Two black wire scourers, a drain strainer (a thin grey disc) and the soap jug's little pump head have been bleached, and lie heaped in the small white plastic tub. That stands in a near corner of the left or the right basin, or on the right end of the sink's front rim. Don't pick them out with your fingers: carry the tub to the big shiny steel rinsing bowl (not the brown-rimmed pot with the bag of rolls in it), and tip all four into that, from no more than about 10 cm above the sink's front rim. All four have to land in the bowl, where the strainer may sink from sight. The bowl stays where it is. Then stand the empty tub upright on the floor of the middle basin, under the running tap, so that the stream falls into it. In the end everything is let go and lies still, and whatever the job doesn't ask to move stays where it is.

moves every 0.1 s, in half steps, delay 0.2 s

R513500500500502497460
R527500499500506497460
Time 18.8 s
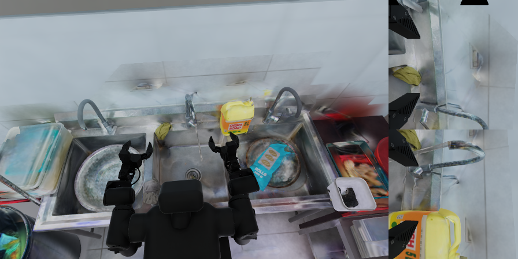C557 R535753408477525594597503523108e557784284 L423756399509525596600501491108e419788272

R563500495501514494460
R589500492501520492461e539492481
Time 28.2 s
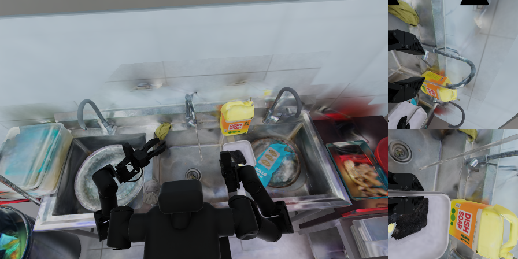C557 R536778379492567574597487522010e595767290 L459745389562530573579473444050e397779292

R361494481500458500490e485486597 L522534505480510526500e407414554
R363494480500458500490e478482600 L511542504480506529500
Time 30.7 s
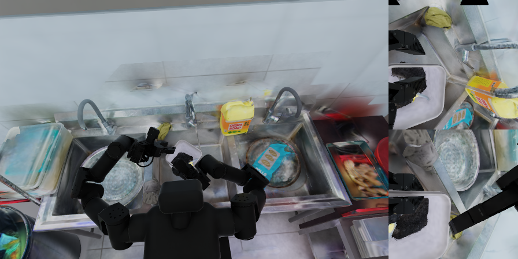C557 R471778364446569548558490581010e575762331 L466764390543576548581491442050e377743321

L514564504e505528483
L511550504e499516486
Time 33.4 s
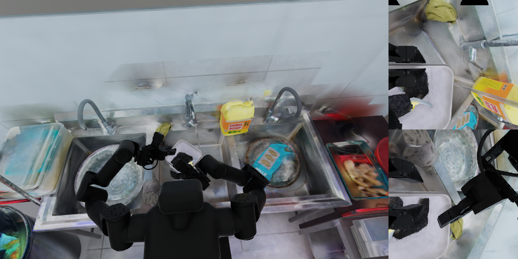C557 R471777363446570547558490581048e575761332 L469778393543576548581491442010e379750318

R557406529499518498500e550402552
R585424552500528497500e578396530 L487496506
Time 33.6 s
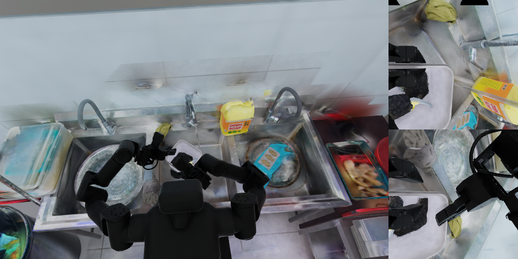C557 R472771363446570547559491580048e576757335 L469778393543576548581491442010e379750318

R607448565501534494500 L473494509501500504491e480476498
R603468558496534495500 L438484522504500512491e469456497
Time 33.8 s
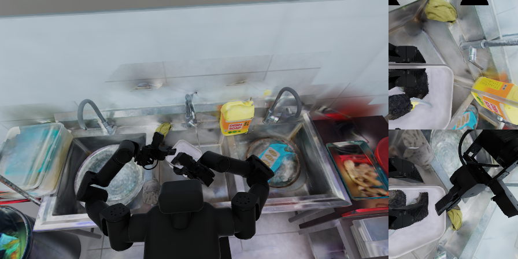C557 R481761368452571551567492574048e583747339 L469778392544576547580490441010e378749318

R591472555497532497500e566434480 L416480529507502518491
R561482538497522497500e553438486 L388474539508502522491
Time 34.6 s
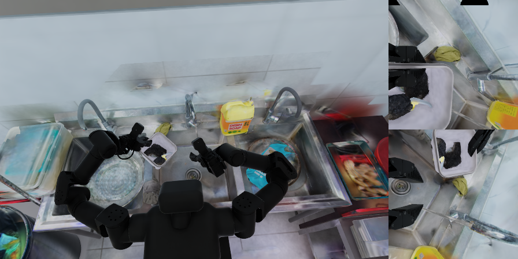C557 R501756379466574558581492558048e598731335 L429769404525581553577516438010e366730312

L373484508510508525491
L369492500511508527491
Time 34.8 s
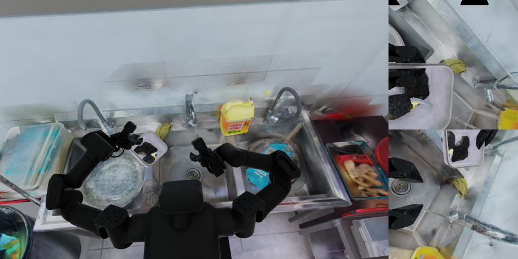C557 R502756379467574559581491557048e600728335 L415767406519581555573526436010e362724306

Re510468500 L368498496511510527491
Re512464498 L367506492514510527491
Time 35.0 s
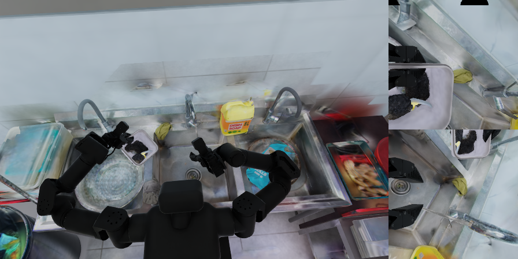C557 R502756379467574559581491557048e600727335 L398765408512580559566538435010e358719297

R504496502 L363514487515510529491
L364526481518510532491
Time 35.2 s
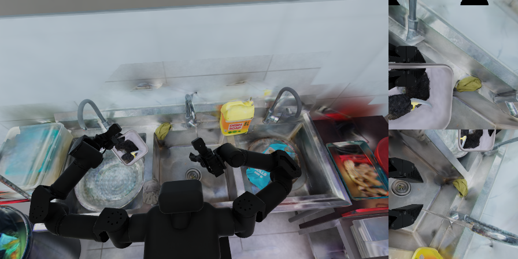C557 R501756379466574558581492558048e601725335 L388764408508578562561546435010e356717291

L364532478525512534491
Re507474499 L377540476528514534491
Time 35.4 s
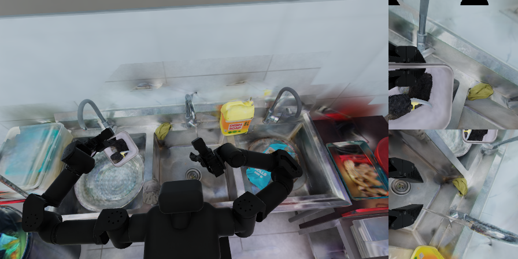C557 R502755379467574559581491557048e601724335 L371765407501572569550560437010e354713279

Re507474499 L391544473529512536491
L420540474529512533491
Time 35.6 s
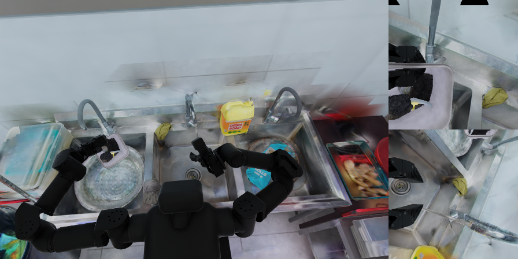C557 R501756379466574558581492558048e601723335 L359767405497563578537573443010e354710272

L437536473529512530491
L460528476530512527491
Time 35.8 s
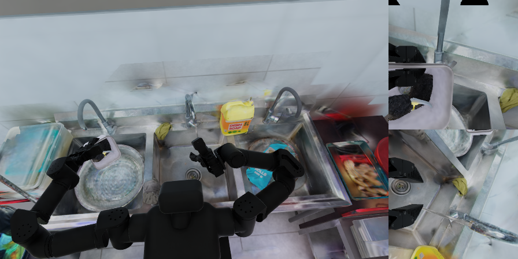C557 R502755379467574559581491557048e602722335 L350770404494552585525584451010e355708268

L469524474527508527491
Re504480499 L486516476526508523491e502490499
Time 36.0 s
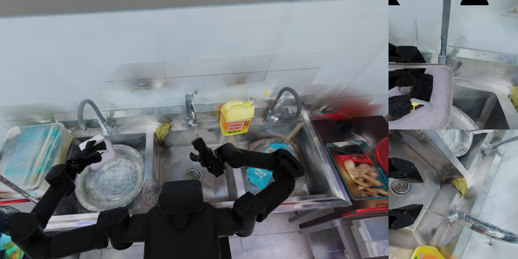C557 R501755379467574559581491557048e602721335 L346772402493540591513591461010e355708266

Re504478499 L493510475525508521491e500492503
L500506477523506522491
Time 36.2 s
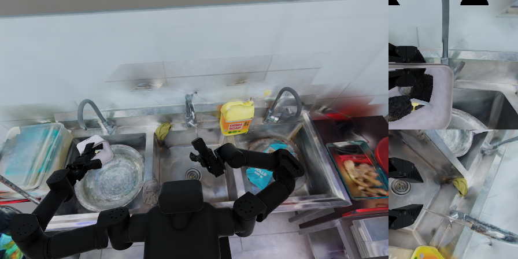C557 R501756379466574558581492557048e602720335 L345773400493529595504596471010e355707266

L501504479524504520491
L512502477525506518491
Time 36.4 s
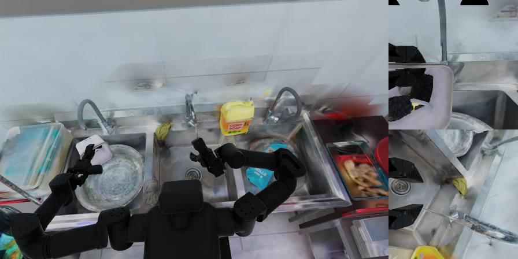C557 R502755379467574559581491557048e603719335 L345773398493520598495598480010e355707266

L517500476525506518491
L521498475525504518491
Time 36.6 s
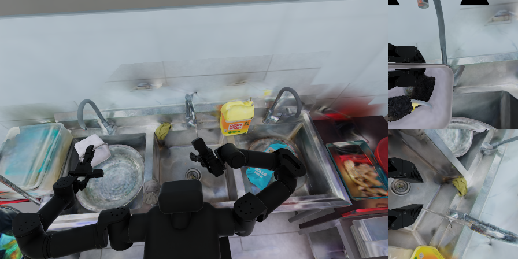C557 R502755379467574559581491557048e603719335 L346772396495509599488599490010e355707267

L523496474525504518491
Re503484500 L527494473525504518491
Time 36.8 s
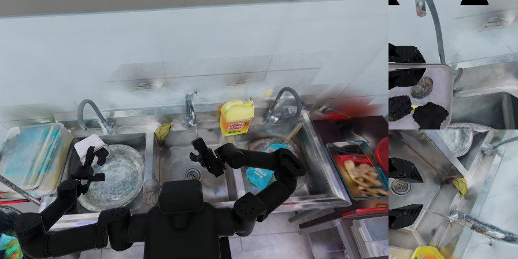C557 R501755379467574559581491557048e603719335 L348771394496499600481598500010e355709267

Re503482500 L529492472527502517491
L536490471527502517491
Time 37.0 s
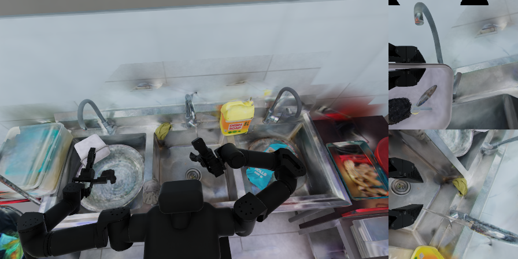C557 R501756379466574558581492557048e603718334 L350770391498489599475596510010e355710268

L539490471525502516491
L536490471524500514491
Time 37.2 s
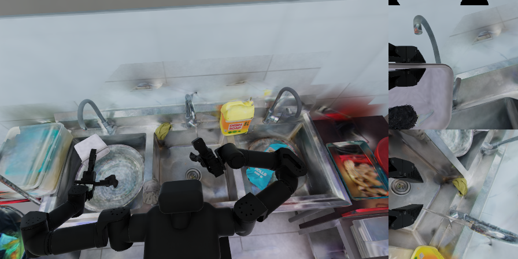C557 R502755379467574559581491557048e603717334 L354768388499478598469593521010e355713269

L533490474522500511491
L525494483513500507491
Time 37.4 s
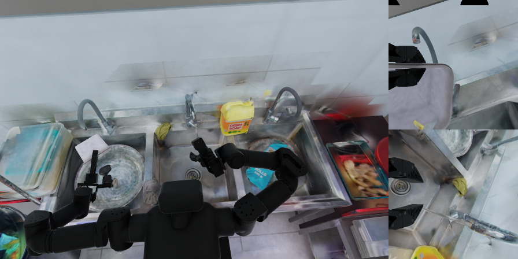C557 R502755379467574559581491557048e603717334 L357767385501469595464589529010e354715271

L514498489508500507491
L505498493
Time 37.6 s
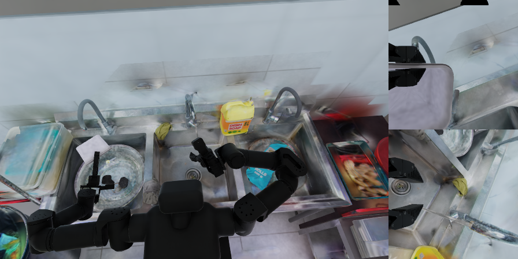C557 R501755379467574559581491557048e603717334 L360766384502464593462586534010e354717272

hold
hold
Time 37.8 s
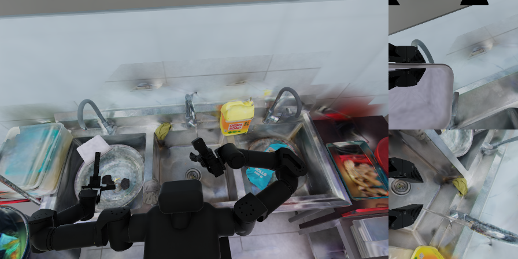C557 R501755379467574559581491557048e603717334 L361766383502462593461585536010e354717272

hold
hold
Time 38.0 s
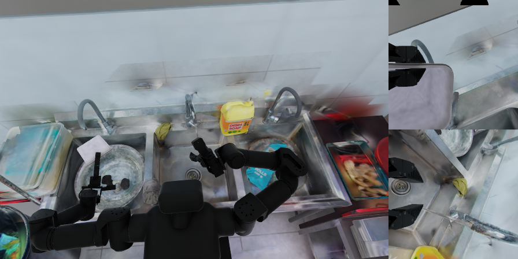C557 R501755379467574559581491557048e603716334 L361766383502462593461585536010e354717273

hold
L513498503498502494491
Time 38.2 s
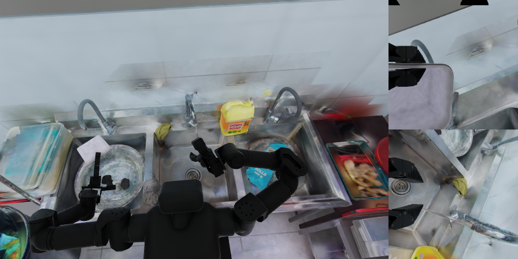C557 R501755379467574559581491557048e603716334 L361766383503462593461585536010e354717273

L527496504497502490491
L560486511494506477491
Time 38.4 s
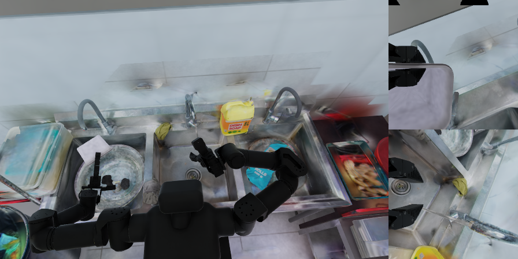C557 R501755379467574559581491557048e603716334 L361766383503463593461585535010e354717272

L586478518489510468491
L614470521486514457491
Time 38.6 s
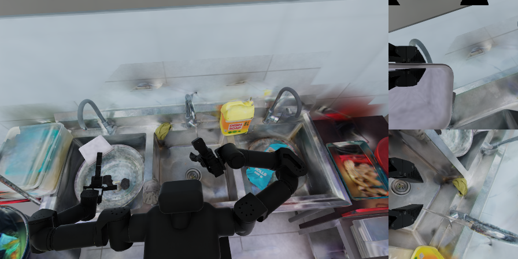C557 R501755379467574559581491557048e603716334 L366766384501465594468589533010e354716272

L626468522487516452491
L634466523487516449491
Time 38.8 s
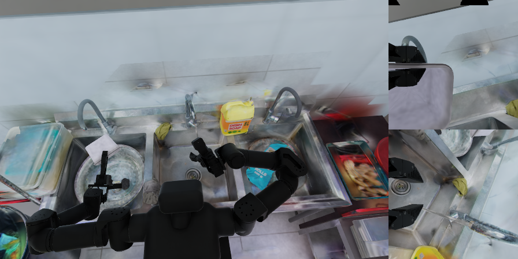C557 R501755379467574559581491557048e603716334 L377764386500471596483594528010e354715271

L635468524485516450491
L640468523485518450491
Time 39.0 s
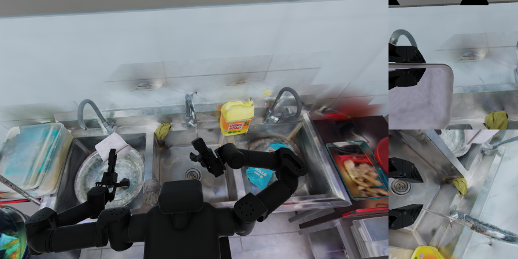C557 R501755379467574559581491557048e603716334 L389762388500477597501597523010e354715272

L638470522484518451491
L637478523482516453491
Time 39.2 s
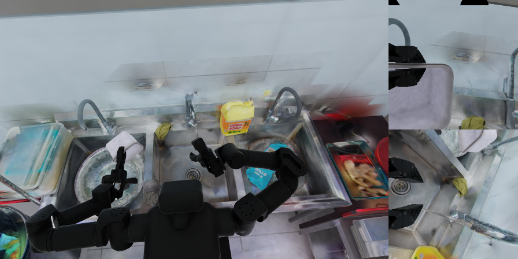C557 R501755379467574559581491557048e603716334 L403760390502483599520597516010e354717274

L638486525481516454491
L635504527478516456491
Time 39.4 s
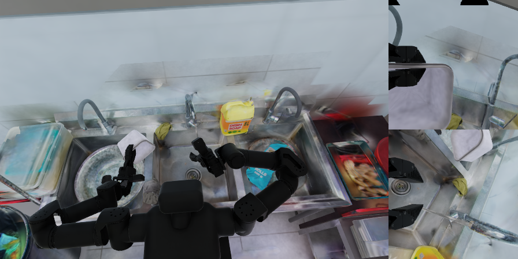C557 R501755379467574559581491557048e603716334 L416759393504490599537592508010e355721279

L628516531475514459491
L617538534471512461491
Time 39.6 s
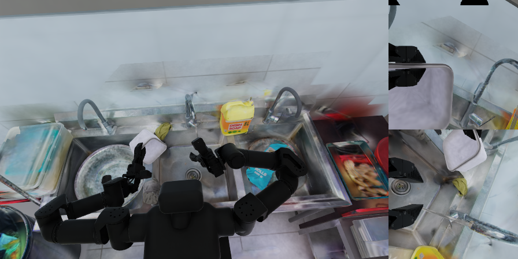C557 R501755379467574559581491557048e603716334 L427760395507496600549587500010e356725285

L608550539470512463491e540574563
L597568540464510465491e546576553
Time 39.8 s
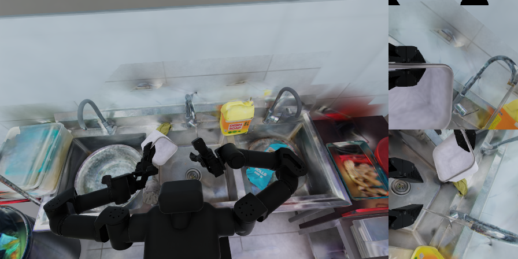C557 R501755379467574559581491557048e603716334 L443765398513508599563576485010e360733295

L587580541461506465491
L584586543462506466491
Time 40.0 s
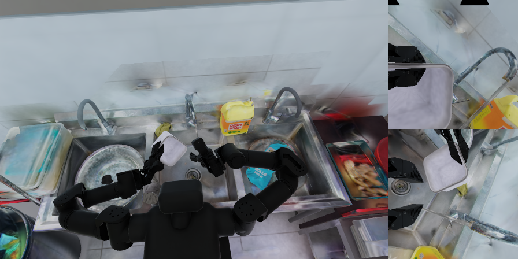C557 R501755379467574559581491557048e603716334 L453773402519520596572564473010e364740301

L579592544461506467491
L571598543459504471491
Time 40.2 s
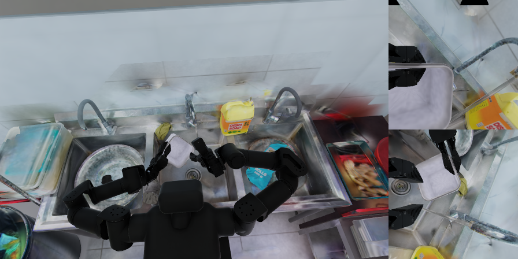C557 R501755379467574559581491557048e603716334 L463782406525531592578550462010e370747306

L568600543460502473491
L566602544461502477491e573554536
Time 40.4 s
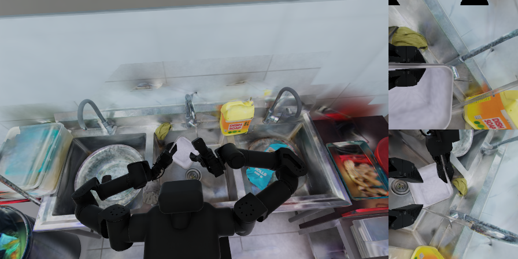C557 R501755379467574559581491557048e603716334 L470793410531542586582535454010e376752311

L562606542460502479491e580550536
L557608542459500481491
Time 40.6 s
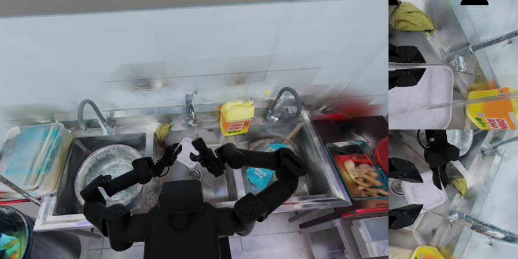C557 R501755379467574559581491557048e603716334 L476801413535549580583524450010e381756314

L551612541460498486491
L546606538466498489491
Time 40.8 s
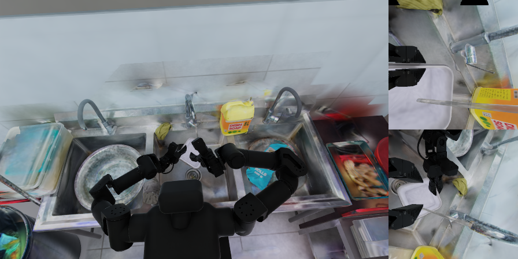C557 R501755379467574559581491557048e603716334 L483813416539557572584510446010e389760318

L539602535471498493491
L523594522481500495491
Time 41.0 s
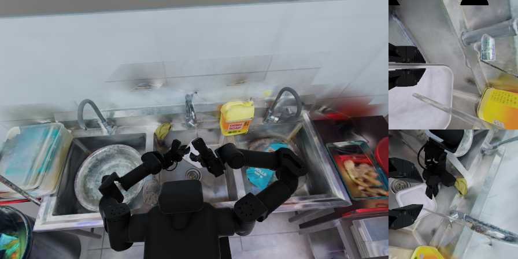C557 R501755379467574559581491557048e603716334 L490827421543566561584496446010e400763324

L511584514490500498491
L499570506e544520498
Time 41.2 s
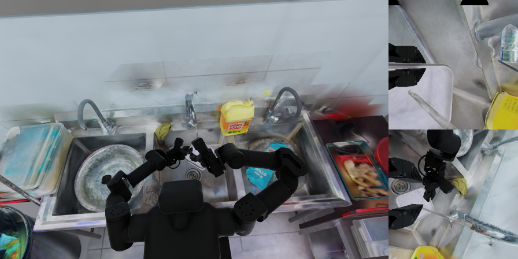C557 R501755379467574559581491557048e603716334 L493837423545570556583490446010e408765327

L503558497e537518491
L502536499
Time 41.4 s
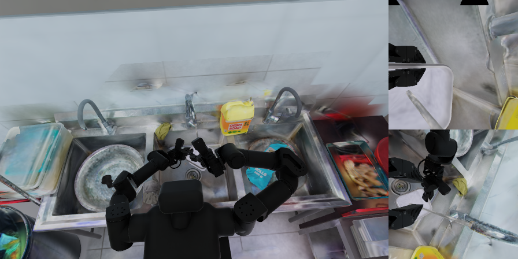C557 R501755379467574559581491557048e603716334 L493844424544571555583490446010e413766327

L503520500
L506506501
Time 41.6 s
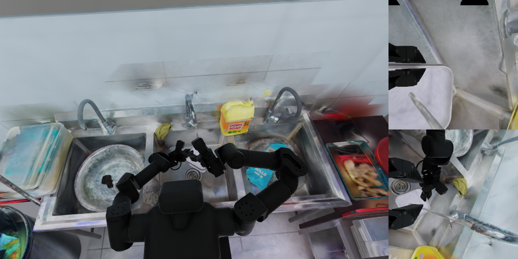C557 R501755379467574559581491557048e603716334 L493848424544571555584490446010e415767327

L507500499
L504498499
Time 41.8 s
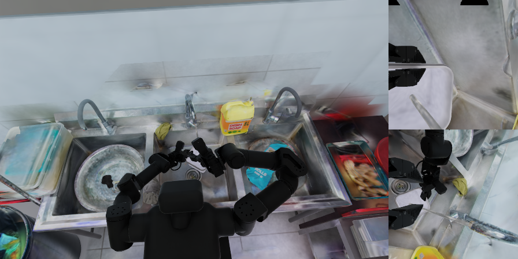C557 R501755379467574559581491557048e603716334 L493850424544571555584490447010e416768326

L506496501
L507496499
